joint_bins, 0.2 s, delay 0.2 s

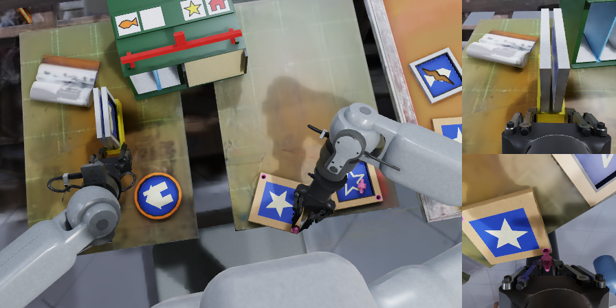R joints 7 16 -55 122 -159 -4 82, 184 -162 41, -45 37 -81, -64 -77 1, 17. L joints 19 -19 35 -130 -104 22 -62, 451 223 40, 68 -3 -73, -3 -100 1, 41. Camera 112 5 1153, 24 -4 -97, -18 -98 0

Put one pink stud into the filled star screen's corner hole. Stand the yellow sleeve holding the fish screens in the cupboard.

128 128 127 127 128 127 128 7 128 128 128 128 128 128 128 0
